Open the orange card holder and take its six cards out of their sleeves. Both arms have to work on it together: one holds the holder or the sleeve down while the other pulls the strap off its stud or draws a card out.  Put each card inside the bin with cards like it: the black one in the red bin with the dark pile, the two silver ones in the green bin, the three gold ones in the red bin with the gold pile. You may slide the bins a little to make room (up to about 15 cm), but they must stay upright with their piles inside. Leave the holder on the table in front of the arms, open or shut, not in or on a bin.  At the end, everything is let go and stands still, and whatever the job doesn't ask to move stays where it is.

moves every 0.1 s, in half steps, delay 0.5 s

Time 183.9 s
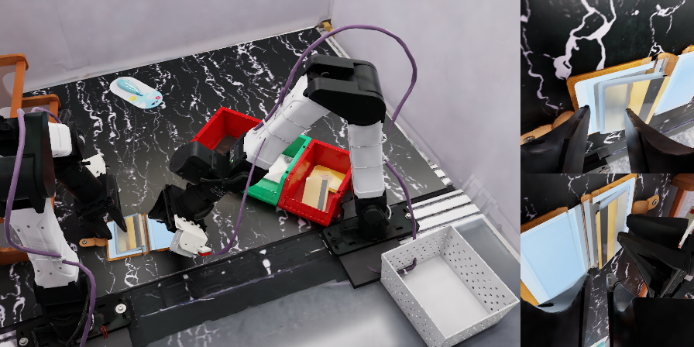C548 R446732426430569481433427483015 L426740427534594506591466524031

R474496497500502506500 L500530513
R475498497 L500530513
R475498497 L500530513
R480500497 L500530513
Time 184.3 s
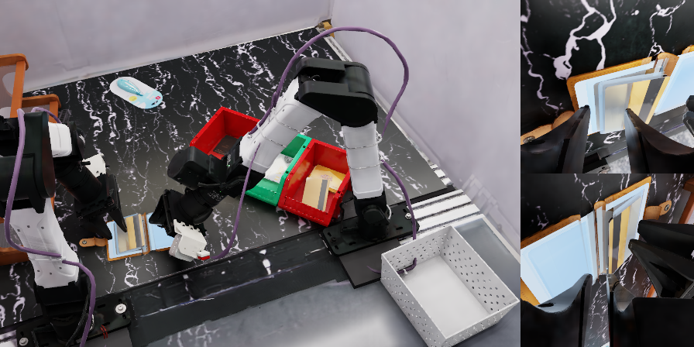C548 R446734426431570481432428483015 L426740427534594506591466524031

R488498498 L500530513
R494498500 L500530513
L500530513
R499500504 L500530513
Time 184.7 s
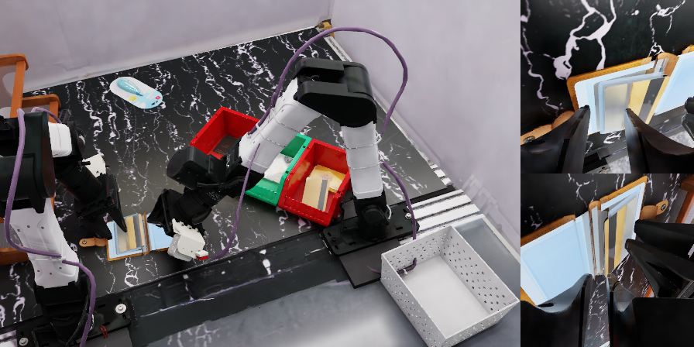C548 R445734426430569481433427483015 L426740427534594506591466524031

L500530513
L500530513
L500530513
L500530513
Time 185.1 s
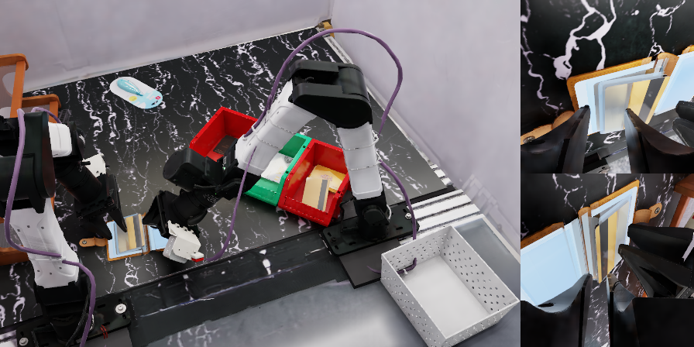C548 R442734425429567481435426483015 L426740427534594506591466524031

R496508499 L500530513
R493514497 L500530513
R489518496 L500530513
R487516495 L500530513
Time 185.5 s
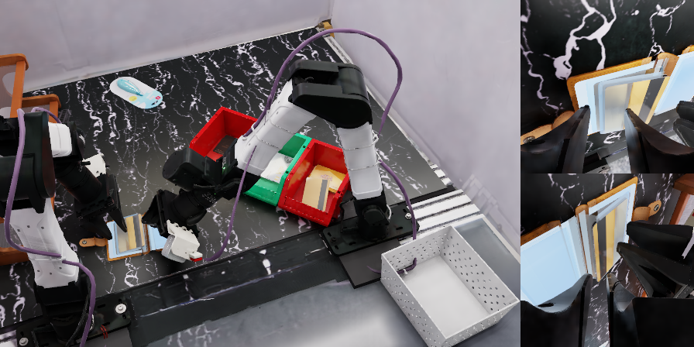C548 R442734425428568482434426484015 L426740427534594506591466524031

R485510494 L500530513
R482506496 L500530513
R482504496 L500530513
R488502498 L500530513
R494500498 L500530513
R496498499 L499530515
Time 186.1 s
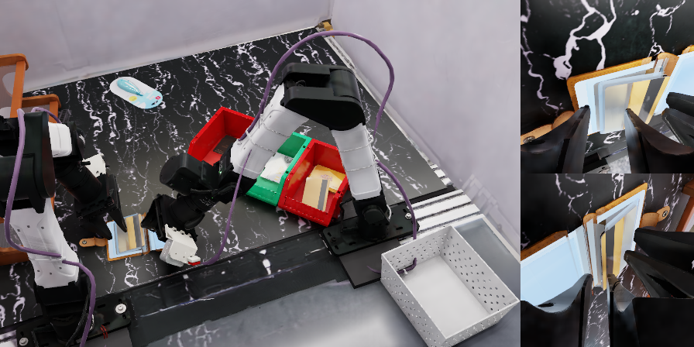C548 R441737425430569482433427484015 L426740427534594506591466524031

R498496499 L500530513
L500530513
L500530513
L500530513
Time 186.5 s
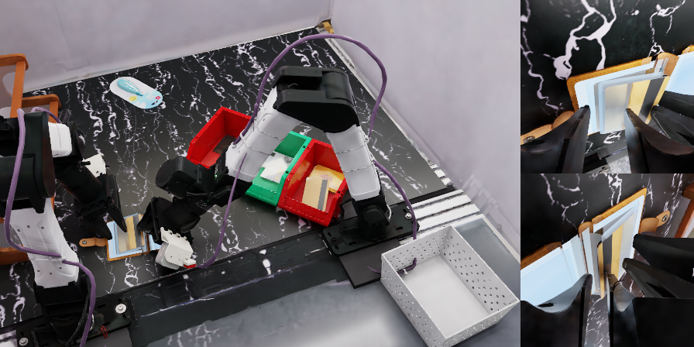C548 R439738425429568482434427484015 L426740427534594506591466524031

L499530515
R498498499500500500495 L499530515
R500498500500500500495 L500530513
R500498500500500500495 L500530513
R501500498500500500495 L500530513
R501500498500500500495 L500530513
R500500500500500500495 L500530513
L500530513
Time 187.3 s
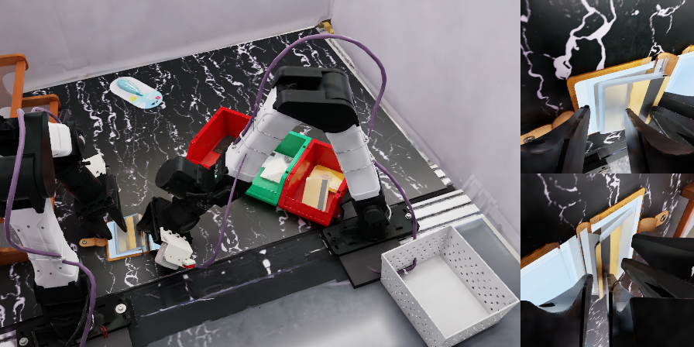C548 R439738424429568482434427484011 L426740427534594506591466524031

L500530513
L500530513
R500500500500498500507 L500530513
L500530513
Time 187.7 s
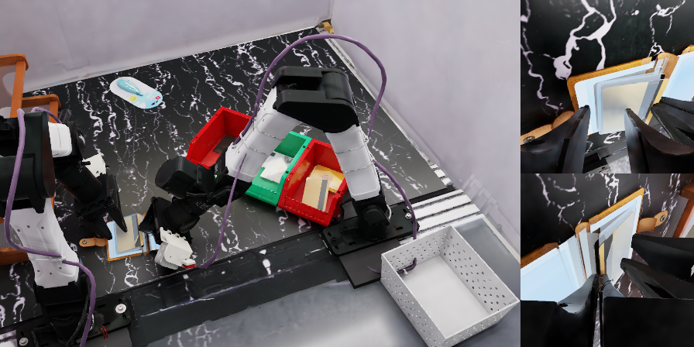C548 R439738424429568482434427484002 L426740427534594506591466524031

L500530513
L500530513
R503500499 L500530513
L500530513
R504500500 L499530515
R505500498 L499530515
R507498498 L500530513
R510500497 L499530515
R515498499 L500530513
R521498501 L500530513
R525498503 L500530513
R529496502 L500530513
R535496504 L499530515
R534496506 L500530513
R528496506 L500530513
R522496504 L500530513
R520496503 L500530513
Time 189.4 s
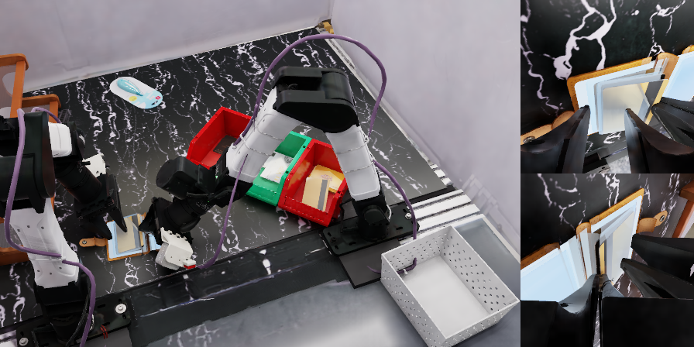C548 R439738424428567482435426483002 L426740427534594506591466524031

R520496503 L500530513
R520496503 L500530513
R516496504 L499530515
R508498501 L499530515
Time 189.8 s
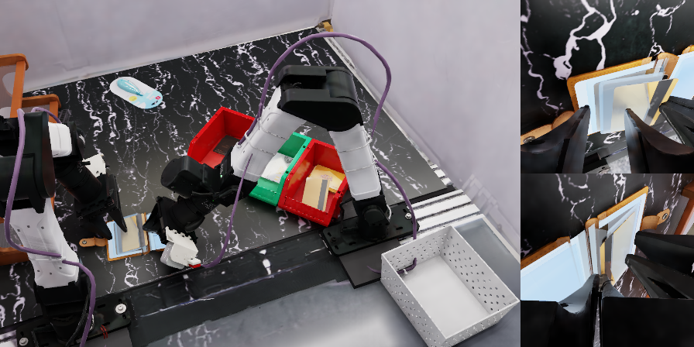C548 R441738425428567482435426483002 L426740427534594506591466524031

L500530513
L500530513
L500530513
R500500500500500500514 L500530513
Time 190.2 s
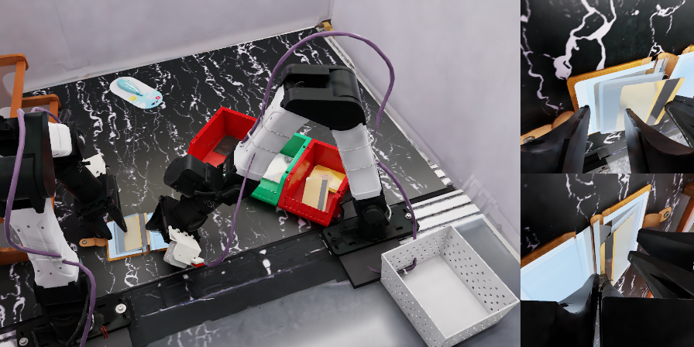C548 R443737425429568481435426483002 L426740427534594506591466524031

R500500500500500500512 L500530513
R500500500500500500509 L500530513
L499530515
L500530513
L500530513
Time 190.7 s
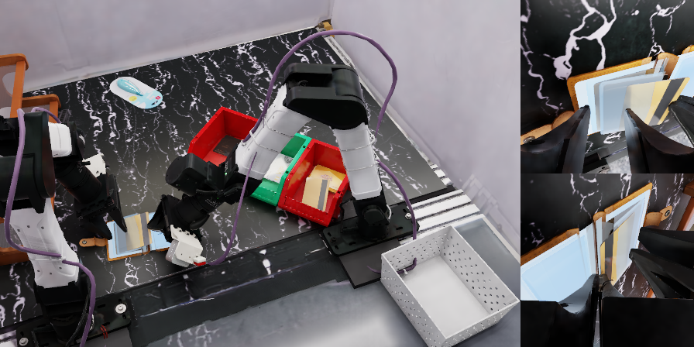C548 R443737425429568481434426483004 L426740427534594506591466524031

R497504501 L500530513
R494504500 L500530513
R492506499 L500530513
R490508498 L499530515
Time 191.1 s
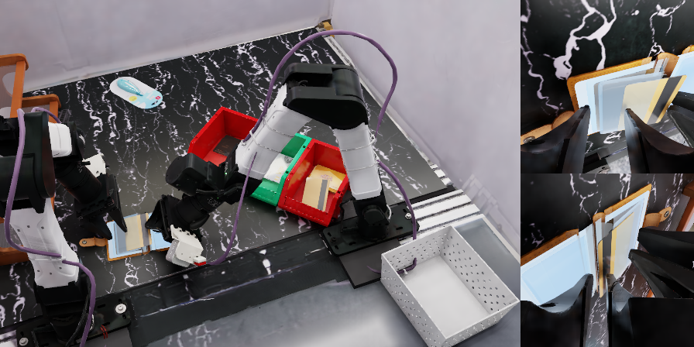C548 R443737425429568481435426483013 L426740427534594506591466524031

R490508498 L500530513
R490506498 L499530515
R490506498 L500530513
R490506498 L500530513
R490506498 L499530515
R490506498 L500530513
R490506498 L500530513
R493502502 L499530515
R495500502 L500530513
L500530513
L500530513
R496500500 L499530515
R494500500 L499530515
R494500500 L500530513
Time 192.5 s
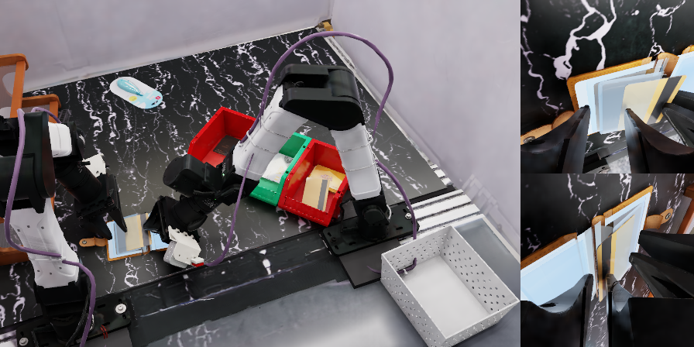C548 R442738425429568481434427483013 L426740427534594506591466524031

R496500500 L500530513
L500530513
L499530515
L499530515
L499530515
L500530513
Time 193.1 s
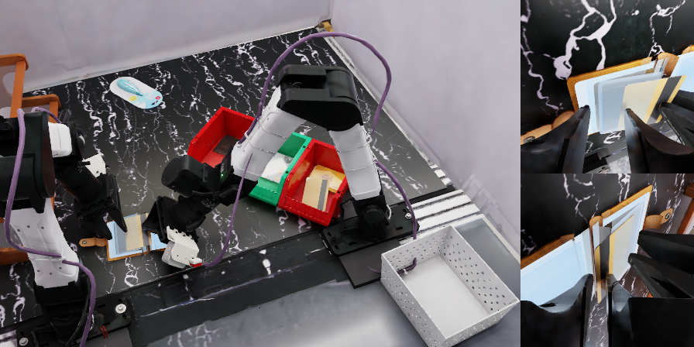C548 R441738425429568481434426483013 L426740427534594506591466524031

L499530515
R501498498500502500495 L500530513
R501498498500502500495 L500530513
R501500498500500500493 L500530513
R501498498500500500495 L500530513
R500498500500500500495 L499530515
L500530513
L500530513
L500530513
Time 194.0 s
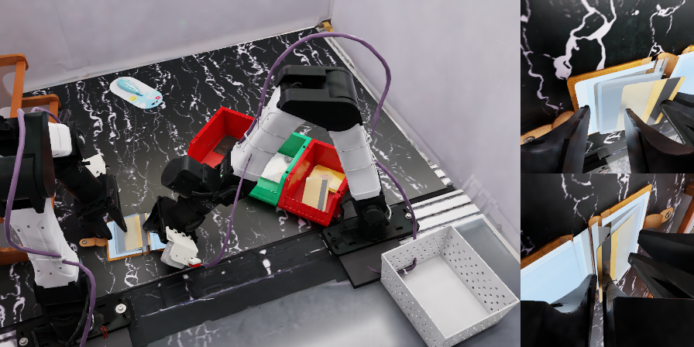C548 R441738425429568482434427484006 L426740427534594506591466524031

R503502499499500497504 L500530513
R504502500 L499530515
R520500503 L500530513
R535496509 L499530515
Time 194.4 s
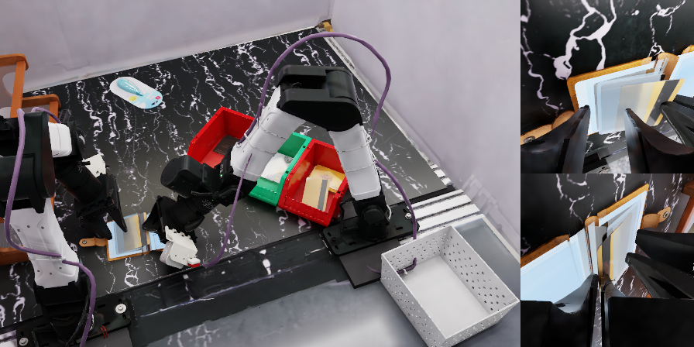C548 R441738425428567482435426484004 L426740427534594506591466524031

R563486515 L500530513
R585476519 L499530515
R589448520 L499530515
R578426519500500496500 L499530515
R582420522497512490504 L500530513
R597428526496522483500 L500530513
R611458533493534474500 L499530515
R618486538493540467500 L500530513
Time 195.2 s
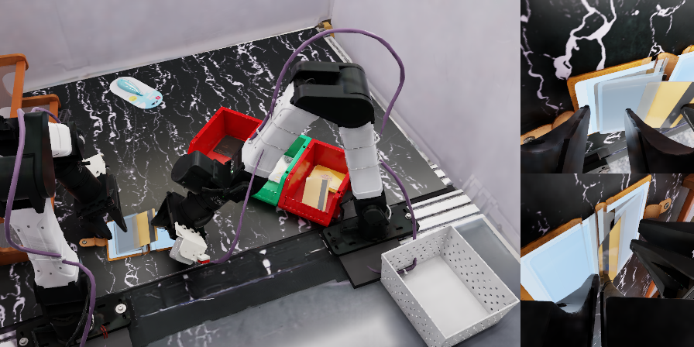C548 R449734427428567483435426485003 L426740427534594506591466524031

R603508534495536468500 L500530513
R603508534494538470500 L500530513
R602500536494540470500 L500530513
R591494532496536477500 L499530515
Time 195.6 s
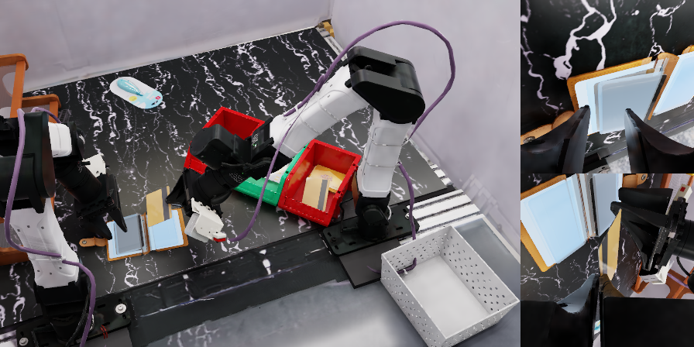C548 R458717429426566487435425490002 L426740427534594506591466524031

R591484532495538479500 L500530513
R589476531495538479500 L499530515
R577474529496534482500 L500530513
R582470531496536482500 L499530515
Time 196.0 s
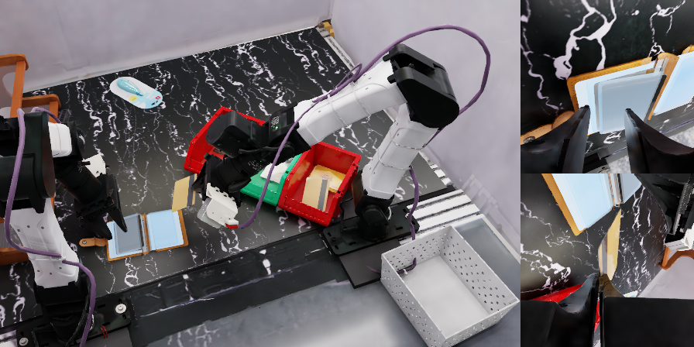C548 R471715434433574496426433505002 L426740427534594506591466524031

R591474532497538480500 L499530515
R587480530497536480500 L500530513
R594484533496536482500 L500530513
R599488537496538482500 L500530513
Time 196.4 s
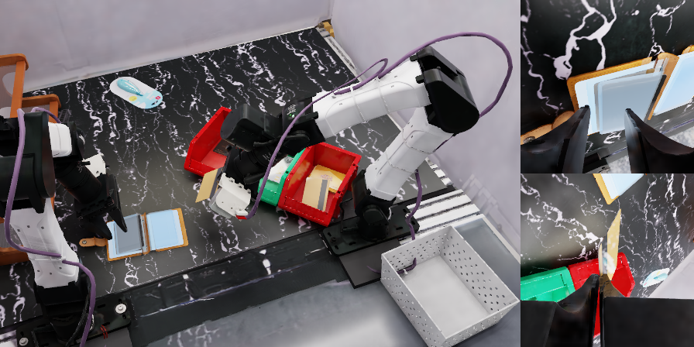C548 R482712437440580505422440519002 L426740427534594506591466524031

R602490540497538480500 L499530515
R605492539496536482500 L500530513
R606494537498534482500 L500530513
R610500537499534480500 L500530513
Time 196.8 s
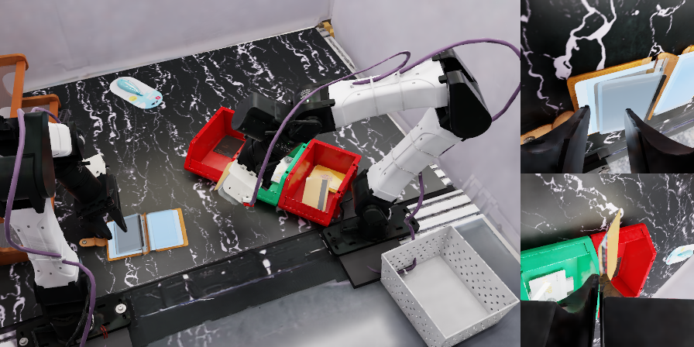C548 R492707440447584511422446531002 L426740427534594506591466524031

R613502534497532480500 L499530515
R613508534498532478500 L499530515
R613508534496532477500 L499530515
R611514529495528479500 L500530513
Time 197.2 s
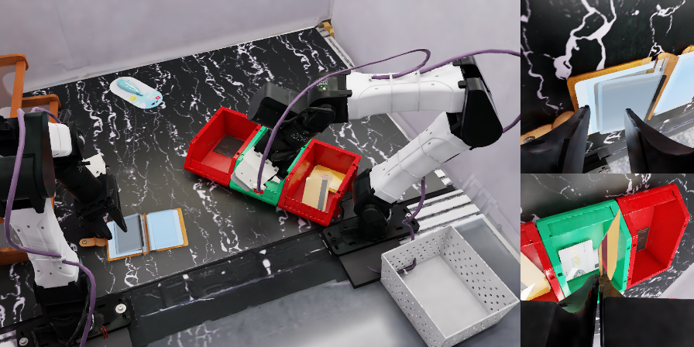C548 R503706445454587517424452544002 L426740427534594506591466524031

R612520527493526478500 L500530513
R606526520493520478500 L500530513
R585556508492512480500 L500530513
R563580498490502481500 L499530515
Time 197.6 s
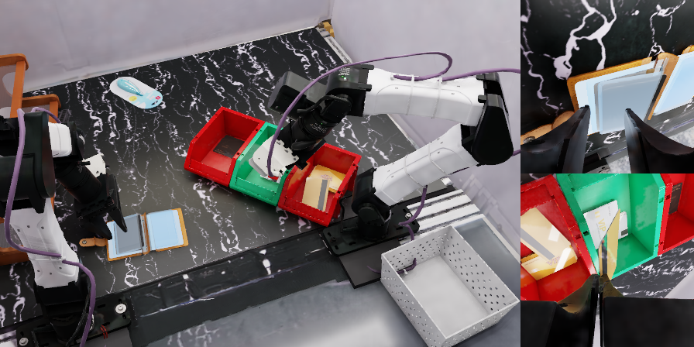C548 R520705451464590524432457559002 L426740427534594506591466524031

R544590491489498483500 L500530513
R524564494493496491500 L499530515
R507550498497494497500 L499530515
R499546497498494499500 L499530515
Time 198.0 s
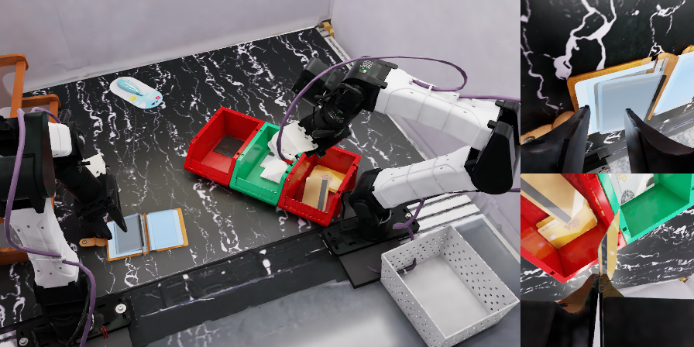C548 R533704457473591530442460570002 L426740427534594506591466524031

R501550498496496499500 L499530515
R501548496496496499500 L500530513
R499540497 L500530513
R500536496 L500530513
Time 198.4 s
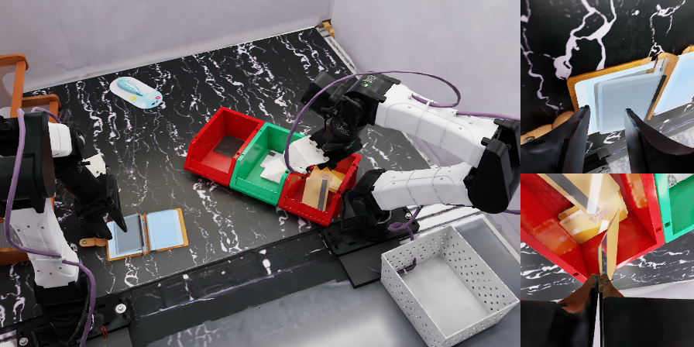C548 R540714456480594527441466573002 L426740427534594506591466524031

R501536496 L499530515
R502536494 L499530515
R502538494496496499500 L499530515
R502530494496496499500 L500530513
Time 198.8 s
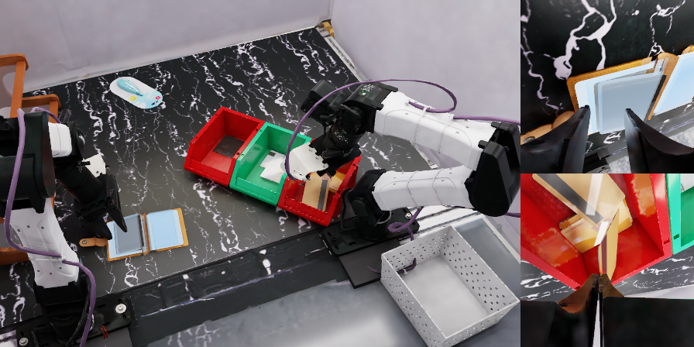C548 R540720457480594527440467573002 L426740427534594506591466524031

R502524494 L499530515
R502520494 L500530513
R504518495495496496500 L499530515
R505520493495496496500 L500530513
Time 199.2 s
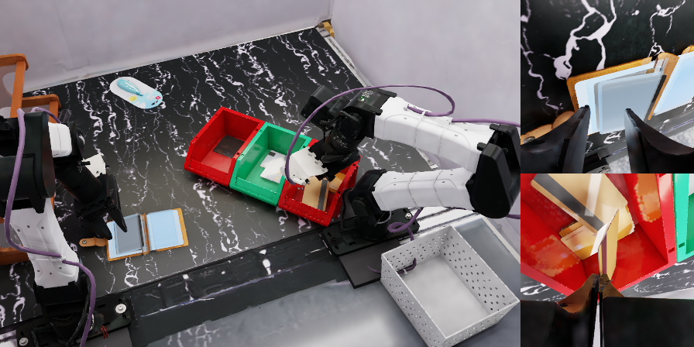C548 R540722457480594527441466573002 L426740427534594506591466524031

R505516493495498496500 L499530515
R504512495 L500530513
R501506496 L499530515
R501502498 L499530515
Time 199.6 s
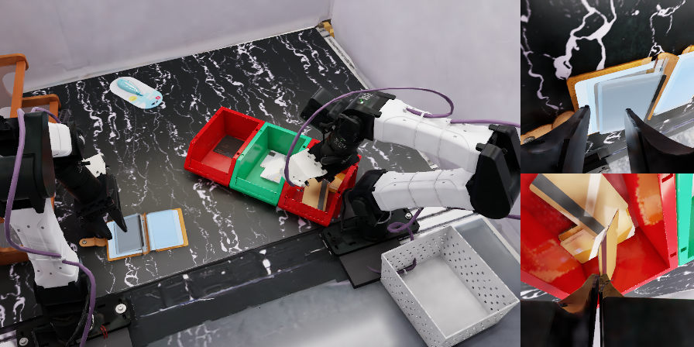C548 R539723457479594527440466573002 L426740427534594506591466524031

L499530515
L499530515
L500530513
R500500500500500500514 L500530513
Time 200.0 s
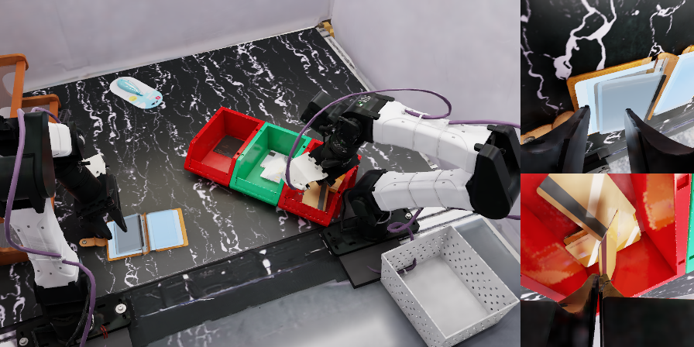C548 R540725456480595526439468572002 L426740427534594506591466524031

R500500500500500500513 L500530513
R500500500500500500511 L499530515
L499530515
L499530515
L499530515
L500530513
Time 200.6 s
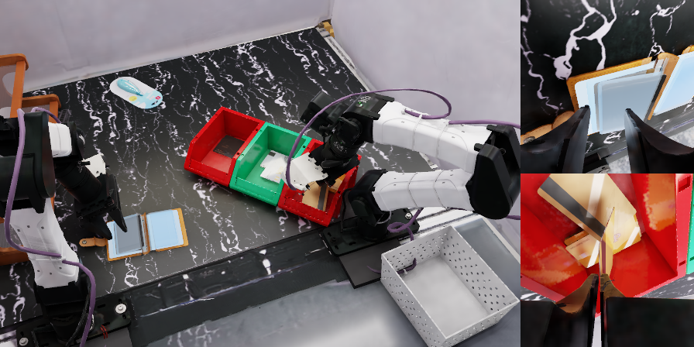C548 R540725456480595525439468572014 L426740427534594506591466524031

L499530515
R498454499 L499530515
R496410499502498501500 L499530515
R467400490502488507500 L500530513
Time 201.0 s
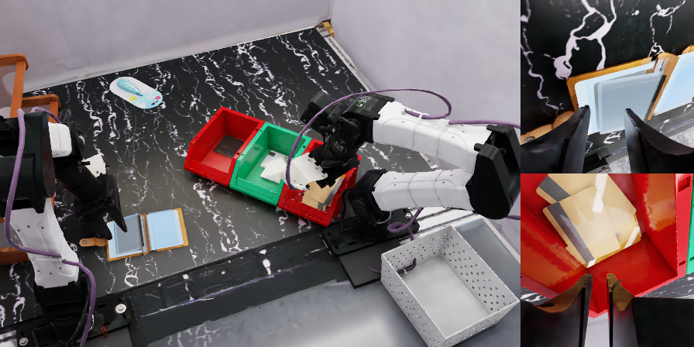C548 R540725456480595525439468572015 L426740427534594506591466525031

R442412483504478512500 L500530513
R442452472501476509500 L499530515
R439474469501478509500 L499530515
R428478475505480515500 L499530515
R422478481506482517500 L499530515
R410476484508480524500 L500530513
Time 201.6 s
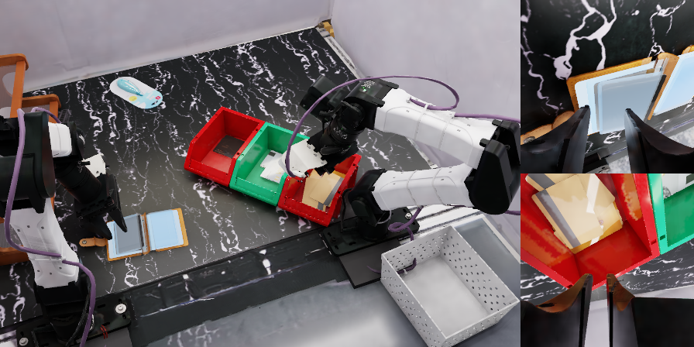C548 R535713456474593526436463567015 L426740427534594506591466525031

R404476488510480525500 L500530513
R406474489509480527500 L499530515
R399476486511476528500 L500530513
R397476485511476528500 L499530515
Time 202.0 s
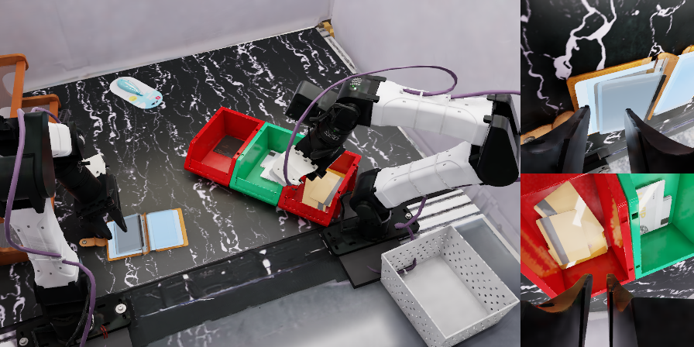C548 R525714449470594518425465556015 L426740427534594506591466525031

R399478484509474527500 L500530513
R396478481509472527500 L500530513
R394476480509470527500 L499530515
R398478477509470527500 L499530515
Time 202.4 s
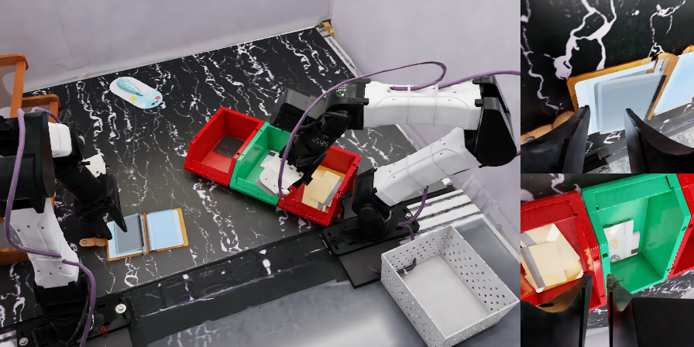C548 R515714446462591516422459547015 L426740427534594506591466525031

R393480471507466528500 L499530515
R390478470506464530500 L500530513
R394480469505466527500 L500530513
R392488468505464527500 L499530515
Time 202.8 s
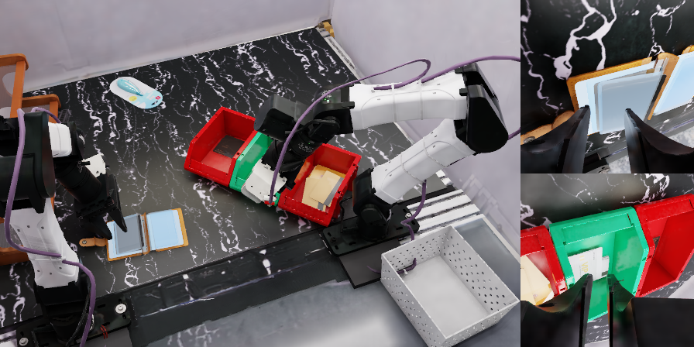C548 R501713443452587513420451534015 L426740427534594506591466525031

R391490466506462530500 L499530515
R391490466505464532500 L499530515
R392496464505462532500 L500530513
R393504460504462529500 L499530515
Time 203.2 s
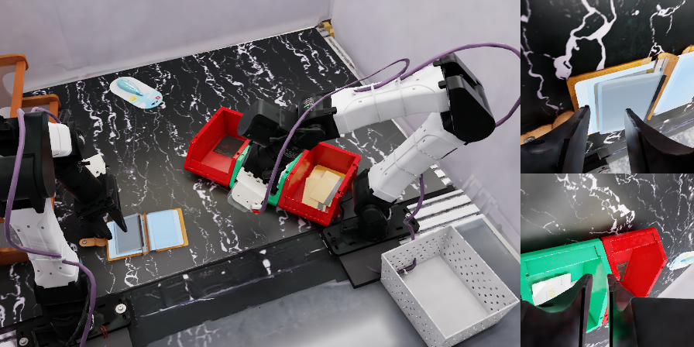C548 R489715440445583507419445521015 L426740427534594506591466525031

R397510462504462529500 L499530515
R397514462504464529500 L499530515
R396510459503464531500 L500530513
R396508459503464531500 L500530513
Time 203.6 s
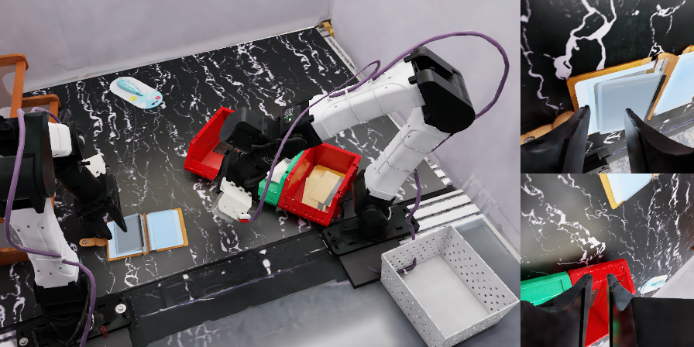C548 R476717436438578499422438507015 L426740427534594506591466525031

R403512462501472530500 L500530513
R410506466501478530500 L499530515
R417496471500486530500 L499530515
R427482477498490529500 L499530515
